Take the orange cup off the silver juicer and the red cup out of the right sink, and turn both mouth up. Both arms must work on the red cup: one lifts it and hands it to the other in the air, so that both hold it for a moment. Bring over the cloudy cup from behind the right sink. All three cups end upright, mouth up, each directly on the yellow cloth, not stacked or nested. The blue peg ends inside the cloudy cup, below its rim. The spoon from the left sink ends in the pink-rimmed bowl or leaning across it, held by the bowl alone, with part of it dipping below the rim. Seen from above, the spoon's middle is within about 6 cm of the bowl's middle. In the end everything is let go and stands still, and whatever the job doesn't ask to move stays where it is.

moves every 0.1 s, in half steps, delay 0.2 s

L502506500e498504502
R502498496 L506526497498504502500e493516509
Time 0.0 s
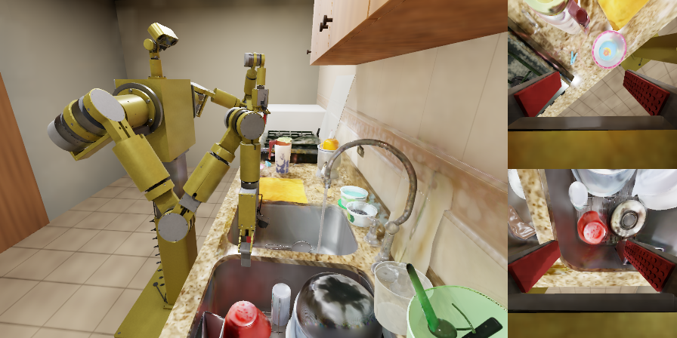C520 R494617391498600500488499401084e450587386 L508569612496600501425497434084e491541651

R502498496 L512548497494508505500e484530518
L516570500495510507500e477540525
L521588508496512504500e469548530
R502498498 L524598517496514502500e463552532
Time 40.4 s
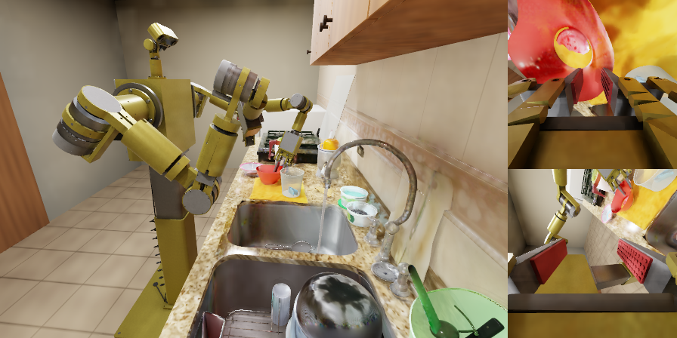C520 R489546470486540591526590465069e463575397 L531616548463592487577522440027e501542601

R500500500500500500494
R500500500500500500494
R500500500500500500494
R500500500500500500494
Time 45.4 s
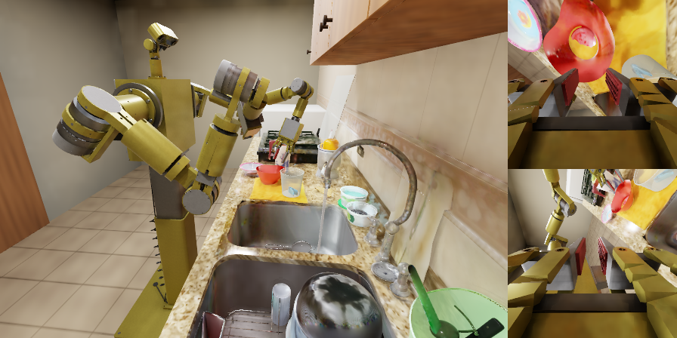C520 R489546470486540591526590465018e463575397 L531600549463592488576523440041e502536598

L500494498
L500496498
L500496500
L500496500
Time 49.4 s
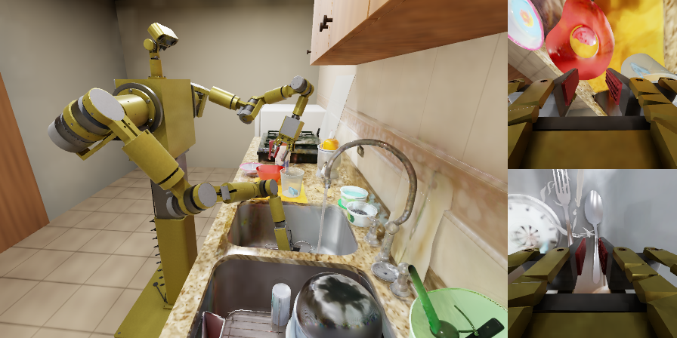C520 R536680434523592467479472406018e461583414 L531598549463592487577523440041e501536597

R500500500
R502502498
R502504496
R502502496e482520518
R502502498e478524523
R494508503500500502500
R500506500
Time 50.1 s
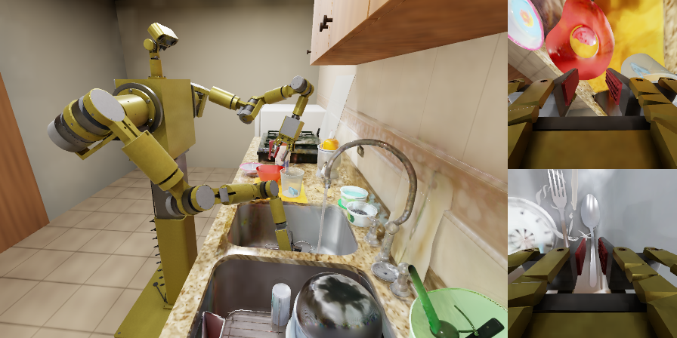C520 R537681433523591466479471407018e459585415 L531598549463592487577523440041e501536597

R502504498
R502502498e489510509
R502502496500498500500e487512512
R498506500
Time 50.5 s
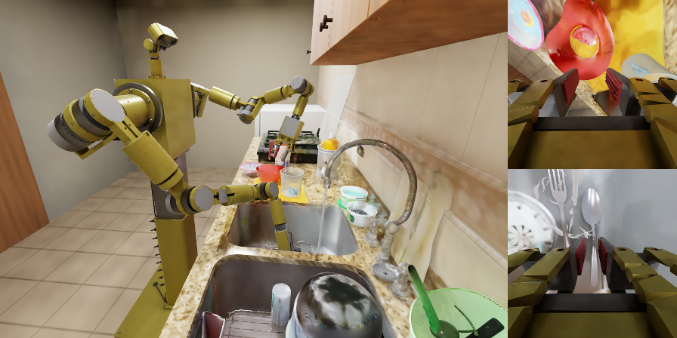C520 R537682432523591466480470407018e458586417 L531598549463592487577523440041e501536597

R500504498
R502504498
R502504498500498502500
R502502496
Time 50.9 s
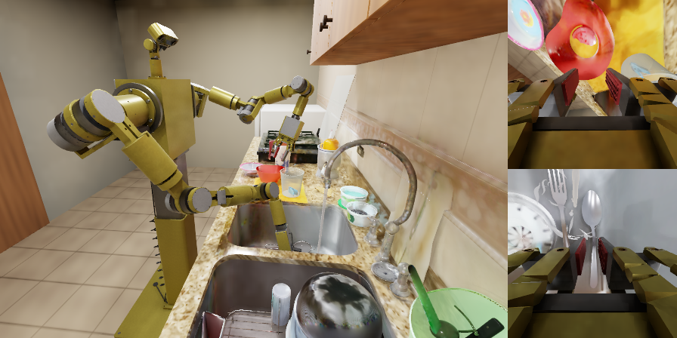C520 R537683432523591466480470406018e457587418 L531598549463592487577523440041e501536597

R502502496
R502504498
R502504498498498500500
R502502496
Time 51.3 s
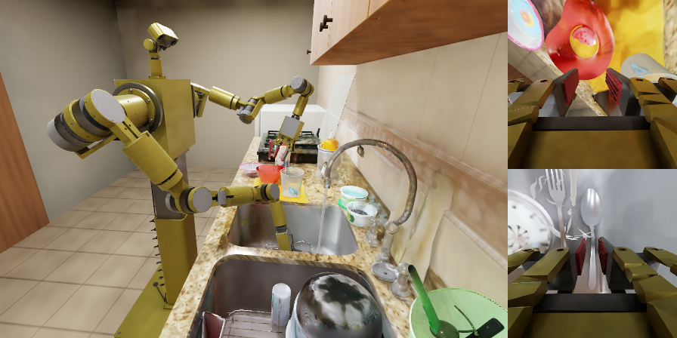C520 R537684431523591466481470406018e457587418 L531598549463592487577523440041e501536597

R502502498
R502502496
R502504496
R504504498e495504507
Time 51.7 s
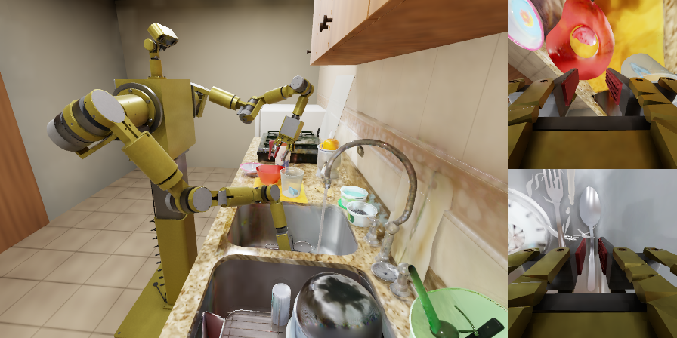C520 R537684431522591466482470406018e457587418 L531598549463592487577523440041e501536597

R502502498500498500500
R500504500
R502504496
R502502496500498502500
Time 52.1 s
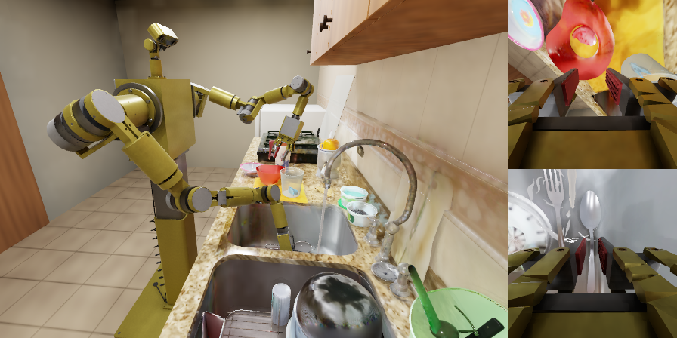C520 R538684431523591466483470406018e456587419 L531598549463592487577523440041e501536597

R502504498
R502504498
R500504498
R502504498
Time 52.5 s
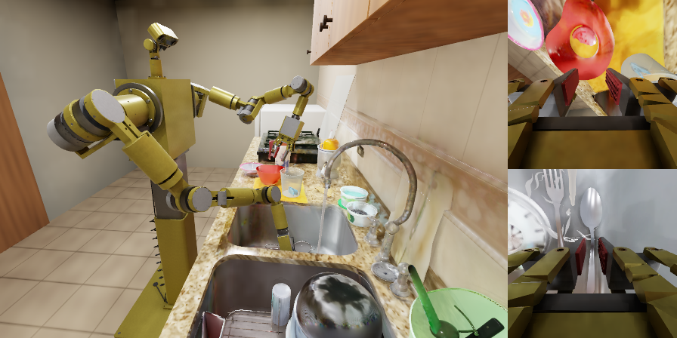C520 R538686430523592467484470406018e457587419 L531598549463592487577523440041e501536597

R502504498
R500504500
R502504498
R502504498
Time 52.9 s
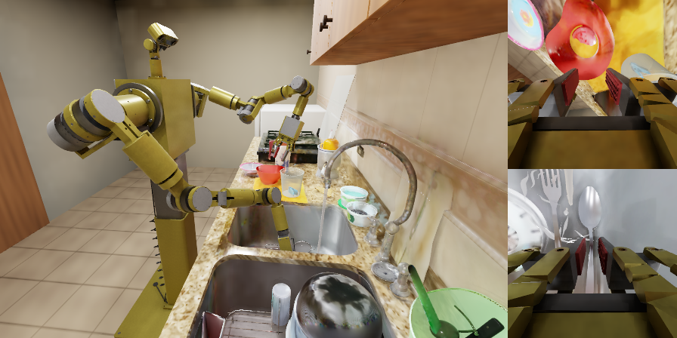C520 R538687429523591466484469406018e457587419 L531598549463592487577523440041e501536597

hold
R502504500
R502504498
R502504498
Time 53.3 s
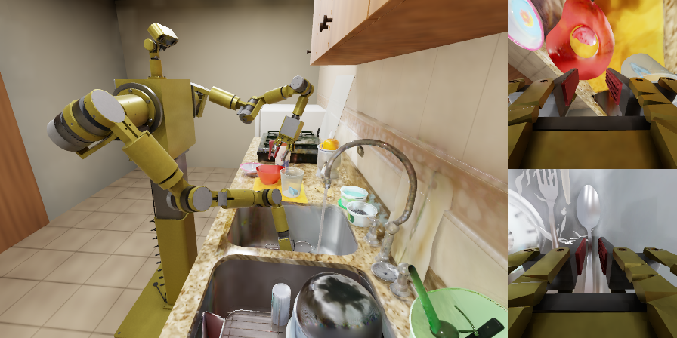C520 R539688429523591466484469406018e457587419 L531598549463592487577523440041e501536597

R502504498
R500504498
R502504500
R502504500
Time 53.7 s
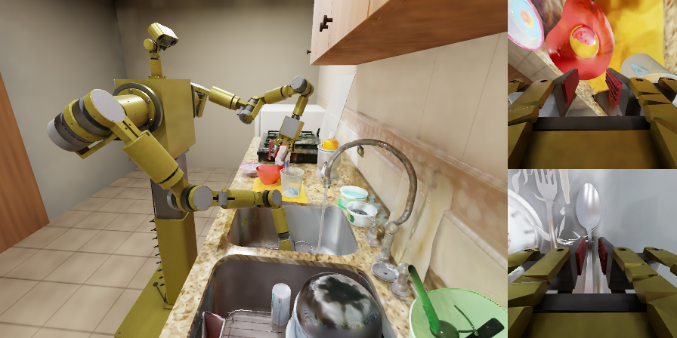C520 R539689428523591466484469406018e457587419 L531598549463592487577523440041e501536597

R502502498
R502504498
hold
R500502498
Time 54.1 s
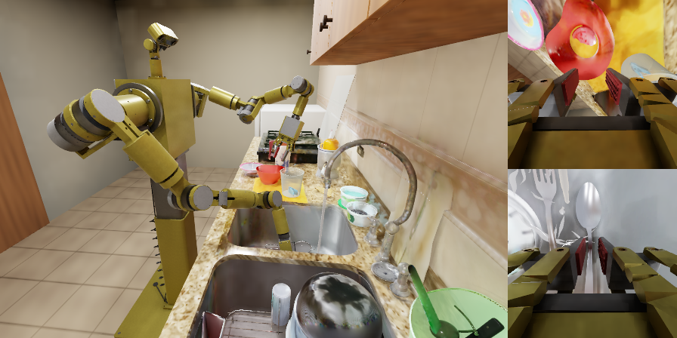C520 R539689428523591466485469406018e457586419 L531598549463592487577523440041e501536597

R500502498
R502504498
R502504498
R502504498
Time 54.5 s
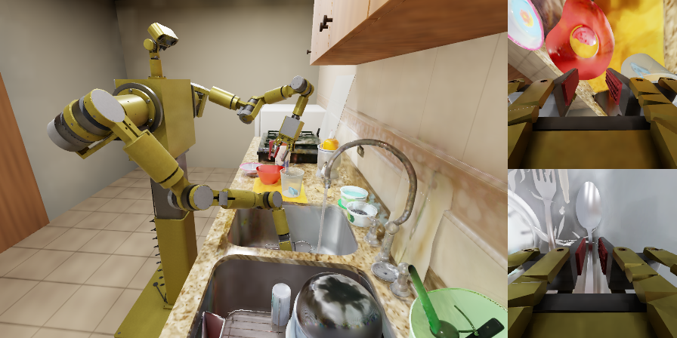C520 R539690428523591466485469406018e457586420 L531598549463592487577523440041e501536597

R502504500
R500504498
R500504498
hold
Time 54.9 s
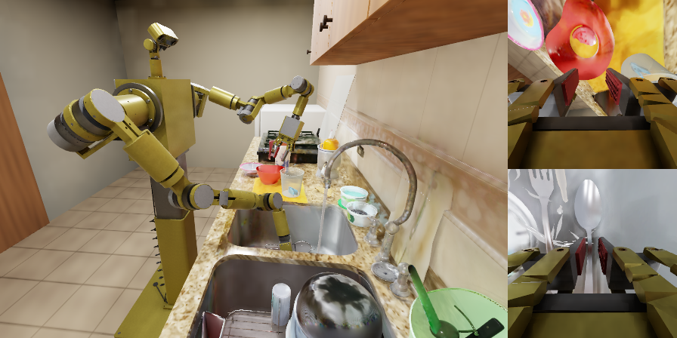C520 R540691427523591466485469406018e458586420 L531598549463592487577523440041e501536597

hold
hold
R498498500
R498496500
hold
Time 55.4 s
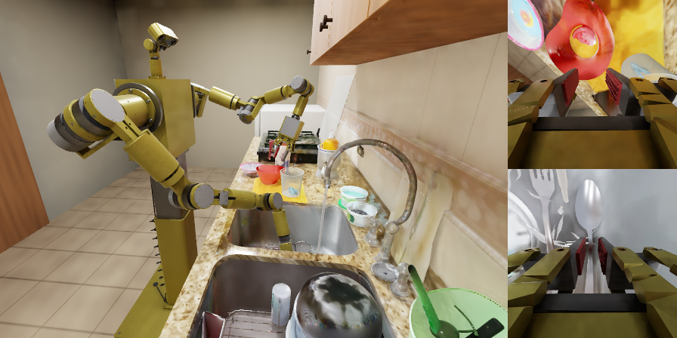C520 R540691428523591467485469406018e458586420 L531598549463592487577523440041e501536597

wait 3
R500502498
hold
R500500498500500500488
R500500500500500500488
R500502500500500500495
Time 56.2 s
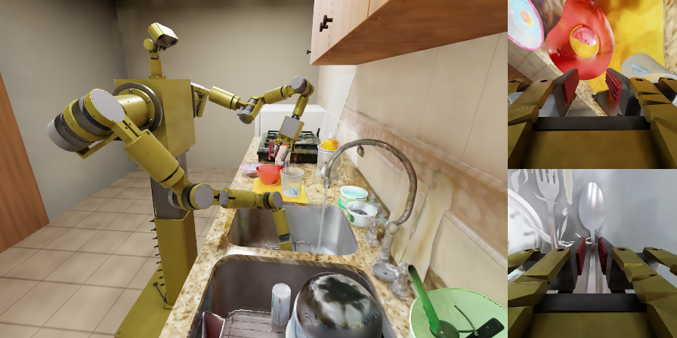C520 R540691429523592467485470406015e458586420 L531598549463592487577523440041e501536597

hold
hold
hold
R500496500
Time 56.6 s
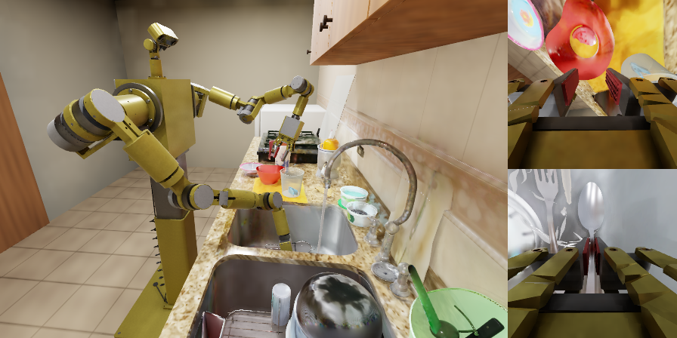C520 R540691428523592467485470406007e458586420 L531598549463592487577523440041e501536597

R500492504
R499490506
R499490506
R499470510
R498450514
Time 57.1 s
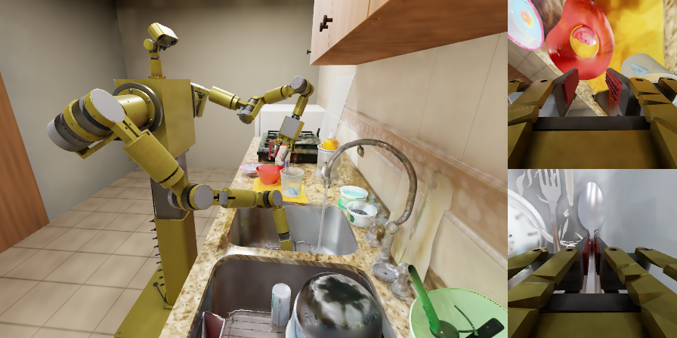C520 R540689429523592467485470406007e457586420 L531598549463592487577523440041e501536597

R492432517500510500500
R486414518500522500500
R488408521502524500500
R490408521502522498500
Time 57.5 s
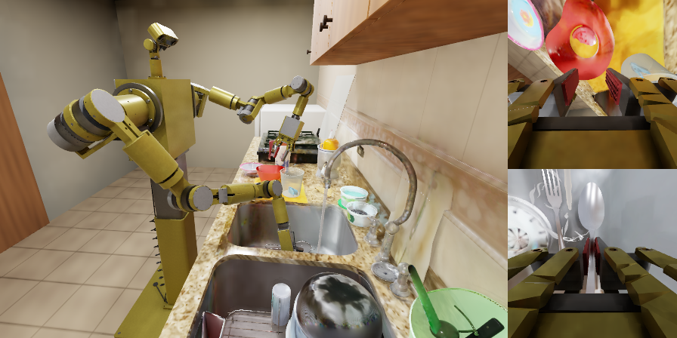C520 R537677430520591464479469407007e458586419 L531598549463592487577523440041e501536597

R488406521500524498500
R488410521500524500500e530458515
R488406521502524500500e533452510
R488406517500522500500
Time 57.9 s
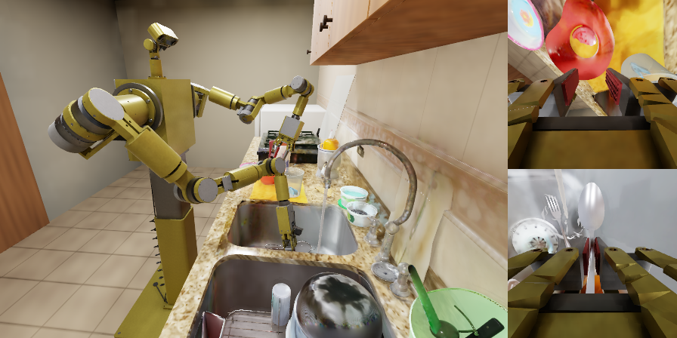C520 R534658434513591461461469413007e461581423 L531598549463592487577523440041e501536597

R488404519500522498500
R486406522502524498500
R488410521502524500500e532434513
R488406521500524500500e535424508
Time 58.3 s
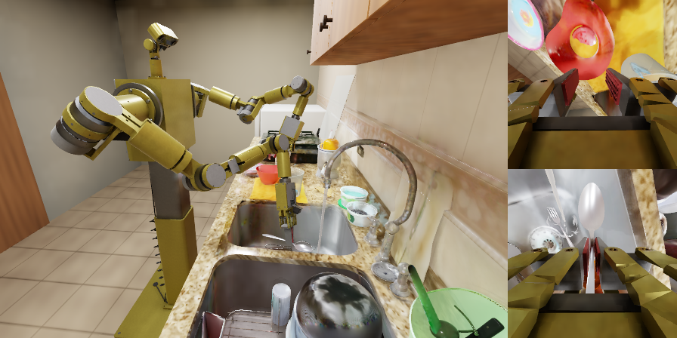C520 R530637437506591459446469422007e467571427 L531598549463592487577523440041e501536597

R490402515498522498500
R488406515500524498500
R493446513502514500500
R504486502
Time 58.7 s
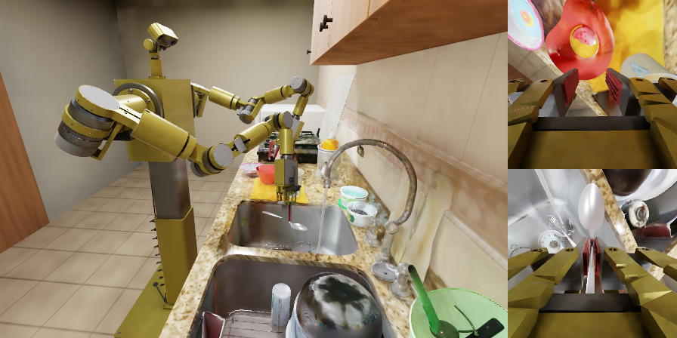C520 R527617442498591459432469433007e473558431 L531598549463592487577523440041e501536597

hold
hold
hold
hold
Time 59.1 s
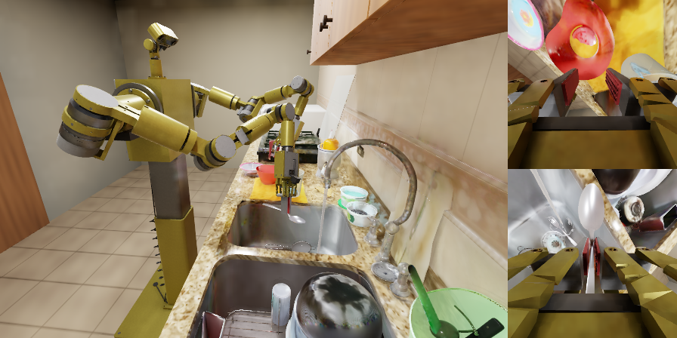C520 R527613442497591460429469436007e474553431 L531598549463592487577523440041e501536597

R500500502e500500500
R499500508502504498500e500498500
R498502516504508496500e502496500
R497504523507512495500e504492498
R495502529509518495500e504490498
R494502537509522495500e504486500
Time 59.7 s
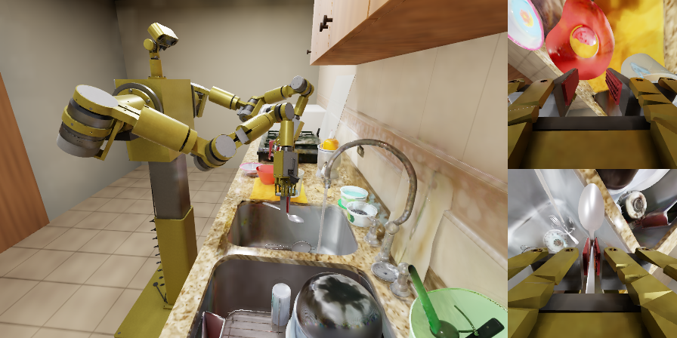C520 R526613446497593462426472438007e475552431 L531598549463592487577523440041e501536597

R491502543511524495500e504484500
R487502546513526494500e506486495
R486500550514530496500e506484495
R482498552514534498500e506480497
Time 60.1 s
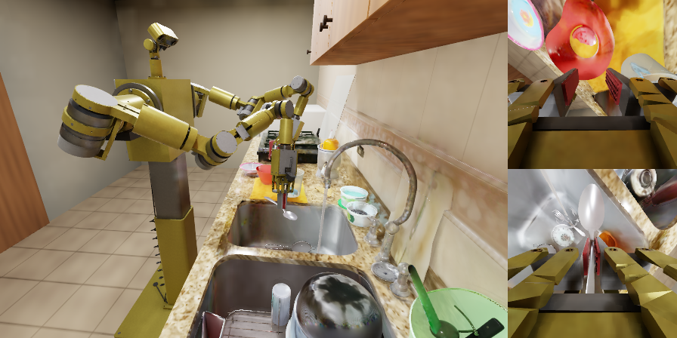C520 R524614454494596471415480450007e476549431 L531598549463592487577523440041e501536597

R476496557514536498500e506480495
R473494559514538500500e506480495
R471492562514540502500e506478495
R467488562513540505500e506478495
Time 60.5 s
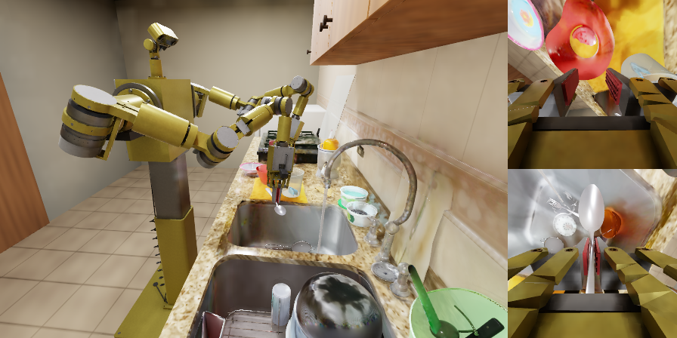C520 R519614467490598484405486474007e477546430 L531598549463592487577523440041e501536597

R464486558511542507500e504478498
R460484559509542509500e504478498
R458482557509542511500e504478498
R460480555508540513500e504480496
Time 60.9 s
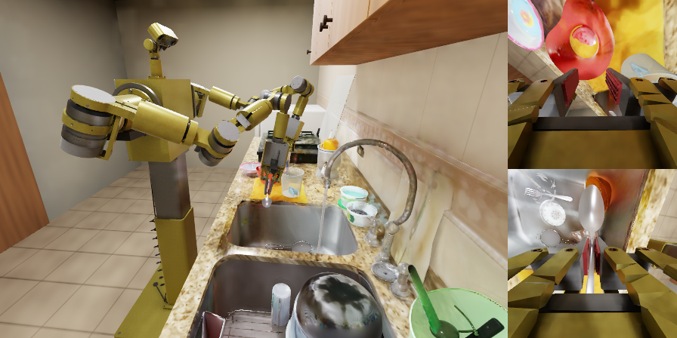C520 R511611481482598497402482504007e478541429 L531598549463592487577523440041e501536597

R458478551506540515500e504478498
R457476549504538516500e504480496
R461476545504534516500e504482496
R462476541502534516500e504484496
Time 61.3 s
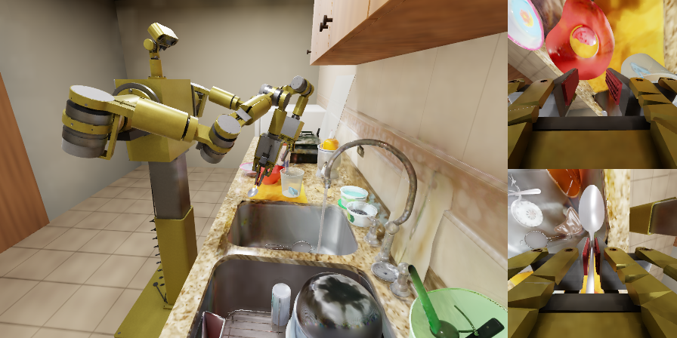C520 R502607493473596509410471534007e479537428 L531598549463592487577523440041e501536597

R466478534500530514500e502486496
R469480530499526512500e502486496
R475482525499522512500e502488496
R480486518499516510500e500490500
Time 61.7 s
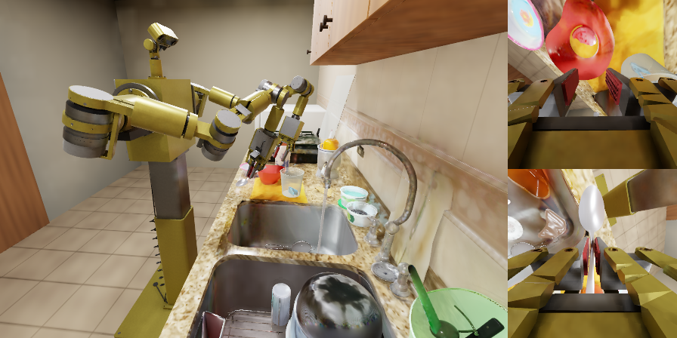C520 R494602501465592518425461554007e479534428 L531598549463592487577523440041e501536597

R485490514499512506500e500494498
R491492507500508504500e500496498
R496496502e500498498
hold
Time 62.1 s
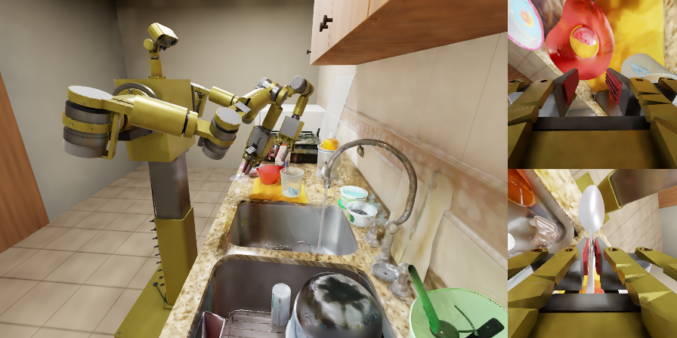C520 R490599505462590522435457562007e479532427 L531598549463592487577523440041e501536597

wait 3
L464482434496508500500e494494466
L383446318492526501500e481482406
L355438309492530501500e474476394
L423468410496518500500e484488445
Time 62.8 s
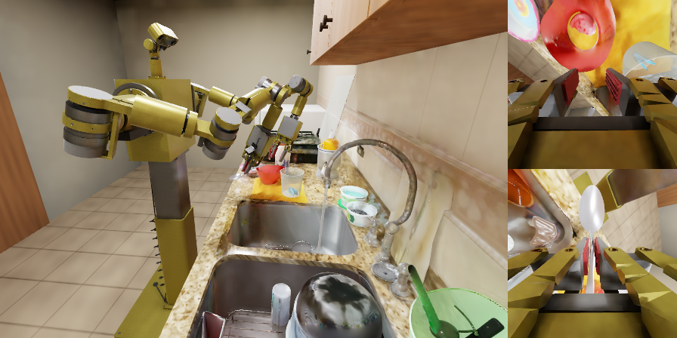C520 R490599505461590522435456562007e479532426 L524595537461591487574522436041e501535593

L486494485
hold
hold
hold
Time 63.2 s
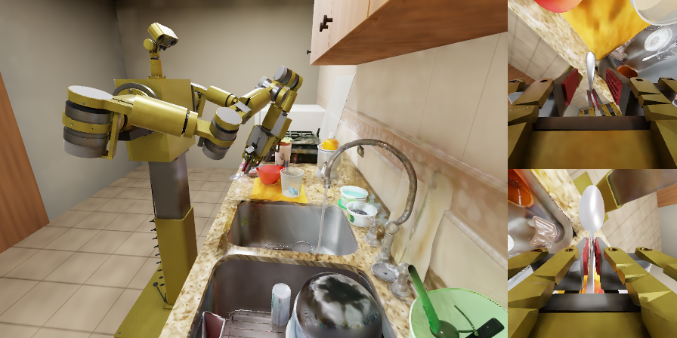C520 R490599505461589522435456562007e479532426 L510589519460591489566520428041e498533581

L492522499e500520502
L476560499500504502500e497556508
L470568499500506502500e495562509
L482534500e496530504
L494508501
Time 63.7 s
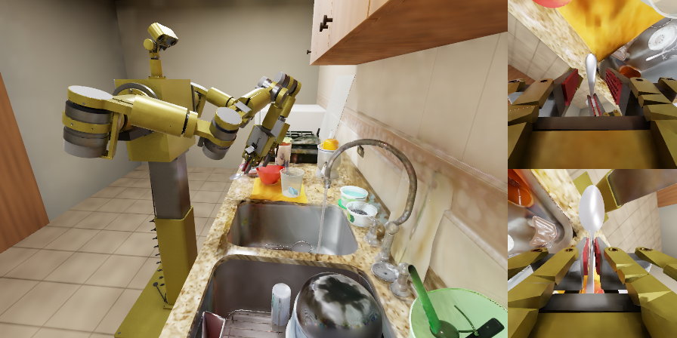C520 R490599505461589522435456562007e479532426 L506596519459591490564521426041e497539582

hold
hold
hold
L500500500502500500466
L500500500500500500466
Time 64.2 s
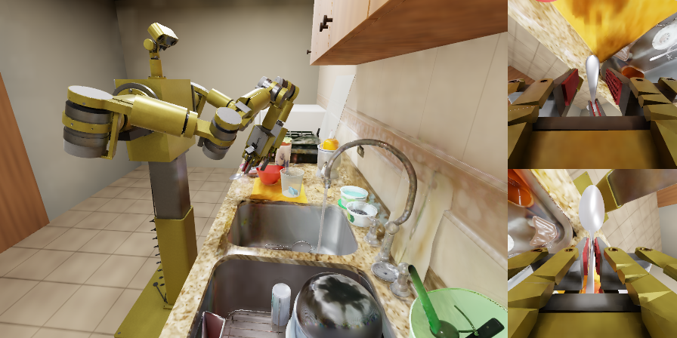C520 R490599505461589522435456562007e479532426 L505599519459591491564521426041e497542583

L500500500500500500476
hold
hold
hold
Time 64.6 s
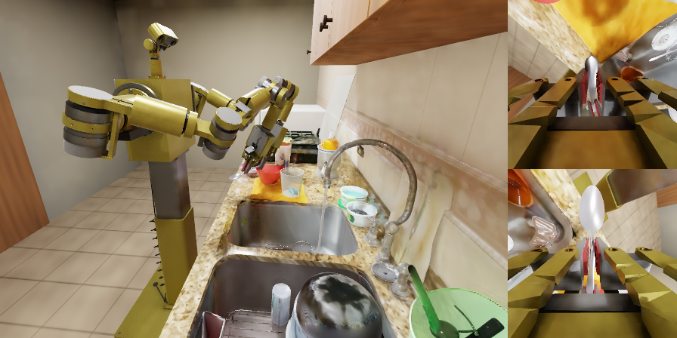C520 R489598505461589522435456562007e479532426 L505599519459591491564521426011e497542583

L500500500500500500504
hold
L500500500500500500490
hold
R500500500498500500514 L500500500500500500504
R500500500500500500514
R500500502500500500511
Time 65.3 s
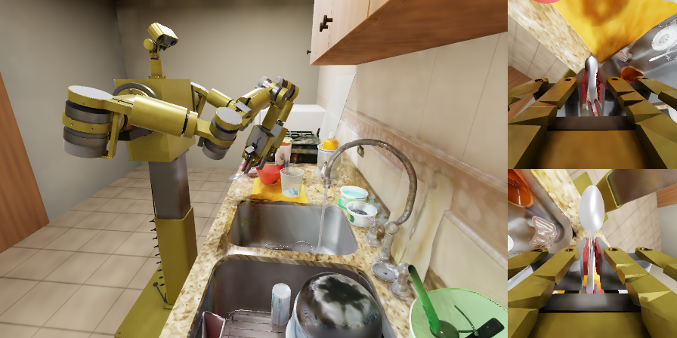C520 R490599505461589522435456563008e479532426 L505599519459591491564521426011e497542583

hold
hold
L500500500500500500490
hold
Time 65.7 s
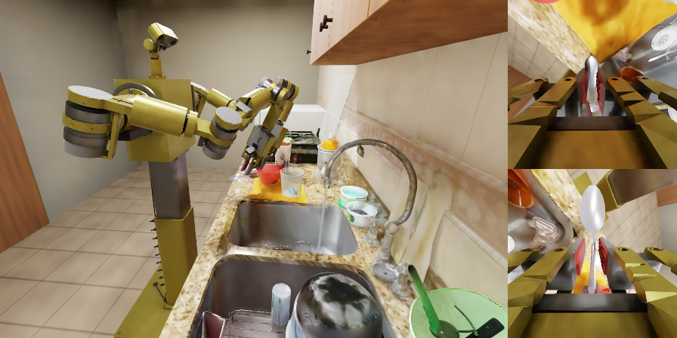C520 R490599505461589522436456563019e479532427 L506599519459591491564521426011e497542583

R509478495500500500523 L500500500500500500504
R519456488500500500523
R530432482500500498517
R538412480e488434536
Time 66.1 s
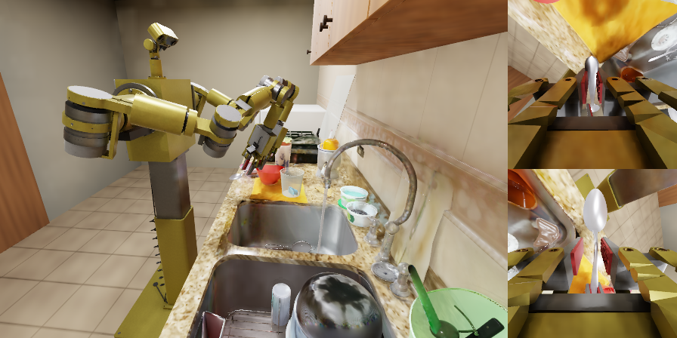C520 R492596503461590521436457564032e479529427 L506599519459591491564521426011e497542583

R523446491e489462529
R504486504 L502500500500500500490
hold
L500500500500500500504
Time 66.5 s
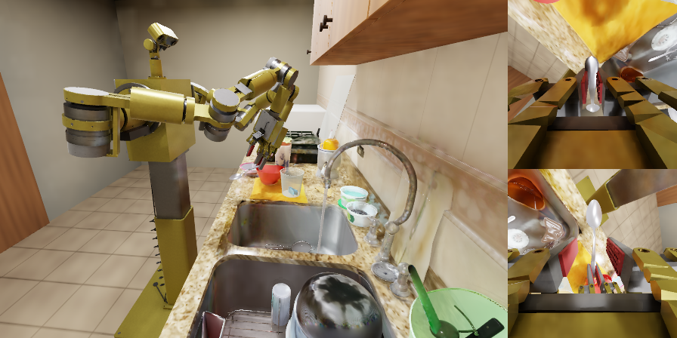C520 R497583500462590522436458564042e478520431 L506599519459591491564521426011e497542583

hold
L500500502e500500500
L501500506498508498500e500500504
L501500510495516494490e503502506
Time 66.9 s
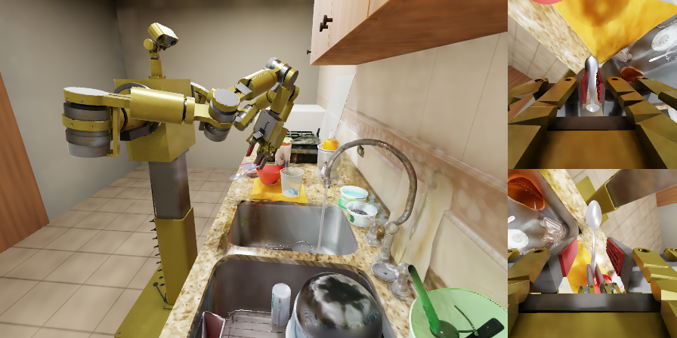C520 R497583500462590522436458564042e478520431 L506599519459591491564521426011e497542583

L502500516495522493490e503506510
L502502522493530491504e503506512
L503502526491538489500e504508518
L501502530491544489500e504510518
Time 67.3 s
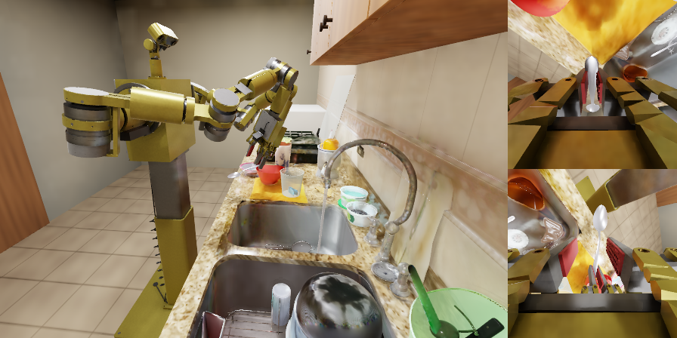C520 R497583500462590522436457564042e478520431 L506599521462592493554516417011e498543584

L500502534492548487500e504510520
L500504538492552487490e505512524
L499506542493558489490e505514528
L495506543493560489504e503514528
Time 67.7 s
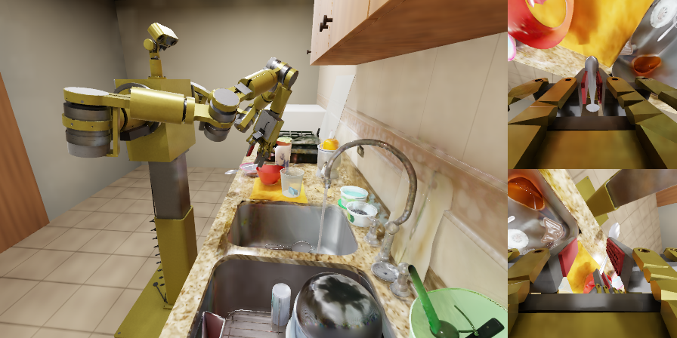C520 R497583500462590522436457564042e478520431 L506599528469595498522506403011e498545589

L493506545493564489500e504516532
L491506547495564491500e503514530
L490508550497566490500e501514530
L488508550499568492490e501514530
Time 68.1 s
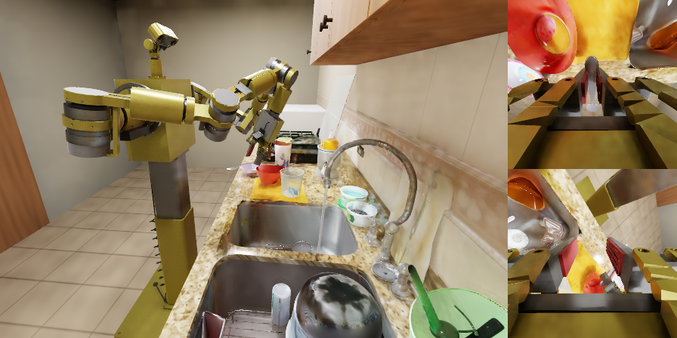C520 R497583500462590522436457564042e478520431 L505600537479598506474500403011e499548594

L486508550501568494490e501514528
L485508548502566496504e499514530
L483506548502564498500e499514530
L483506548502562498500e499514530
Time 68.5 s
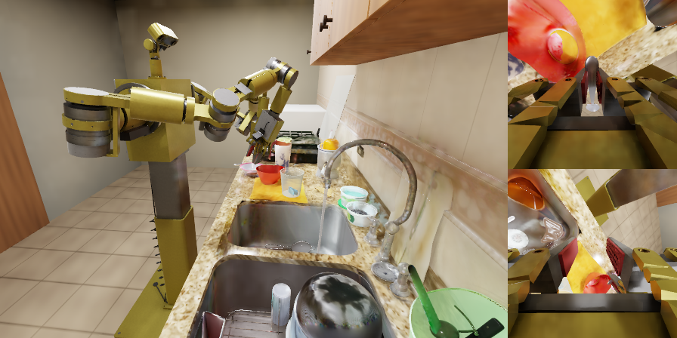C520 R497583500462590522436457564042e478520431 L502601548490599513429502430011e500551600

L485506544502556500500e499512526
L485506542504554500490e499510524
L484504538504548500490e498508520
L486504534504544502504e498508518
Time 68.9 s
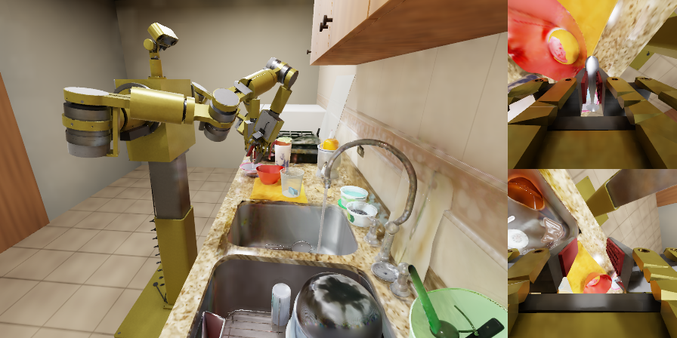C520 R497583500462590522436457564042e478520431 L499603558498598518405504469011e500553606

L489504527504536502500e498506514
L491502523504528500500e499504512
L494500517502520500500e499504508
L497500508502510500490e498502504
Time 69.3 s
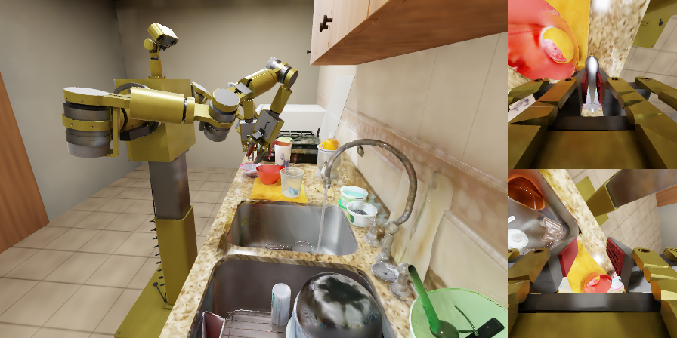C520 R497583500462590522436457564042e478520431 L496603564504598521400504500011e499555610

Le500500502
L500500502500502500504
hold
hold
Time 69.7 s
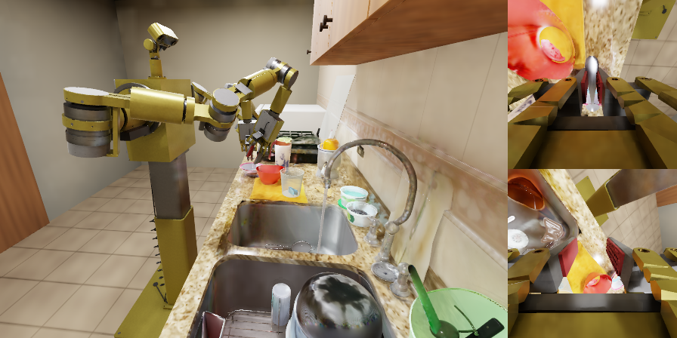C520 R497583500462590522436457564042e478520431 L495604566506597522400504507011e499555611

hold
L498500500500500500490
L498512500
L500524500500500500504
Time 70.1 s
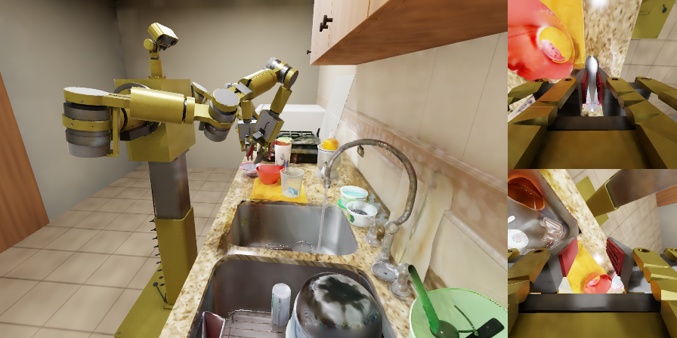C520 R497583500462590522436457564042e478520431 L495604566506597522400504508011e499556611

L500528500e483546494
L498528500e479554490
L494530497
L496520500
